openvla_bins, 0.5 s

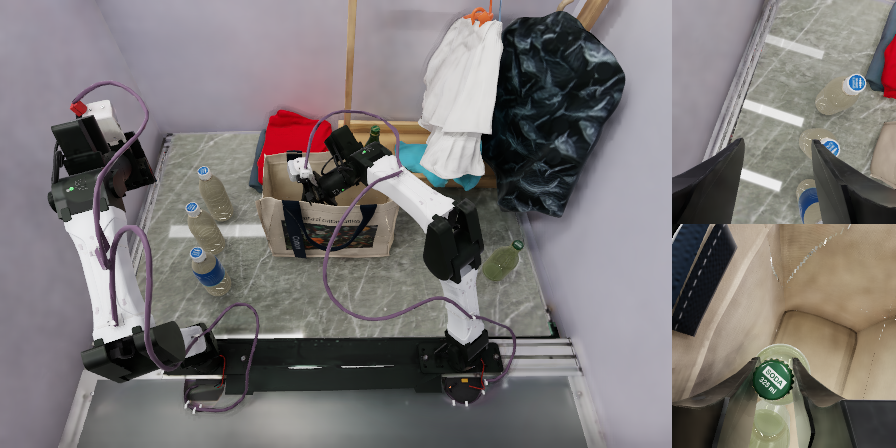R -79 -31 918, -83 48 28, -31 -82 48, 29. L -419 -105 763, -29 -37 88, 94 -29 18, 56. Camera 961, 1 -51 -86

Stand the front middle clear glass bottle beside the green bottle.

147 67 69 135 139 175 0 213 114 152 106 146 154 164
